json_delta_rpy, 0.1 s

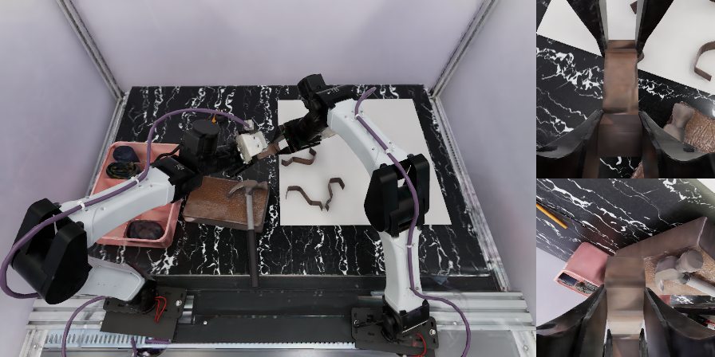R 408 9 144, 14 44 -89, -79 -49 -36, 30. L 354 74 175, 60 -66 -44, -80 -48 -36, 30. Camera -107 -28 852, 50 7 -86, 11 -99 -1

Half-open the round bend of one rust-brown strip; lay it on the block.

{"right": {"position": {"x": 0.9, "y": -0.9, "z": 0.1}, "rotation": {"roll": -0.2, "pitch": -0.2, "yaw": -0.1}, "grip": 0.00}, "left": {"position": {"x": 0.5, "y": 0.1, "z": 0.3}, "rotation": {"roll": 0.0, "pitch": -0.2, "yaw": 0.0}, "grip": 0.00}}
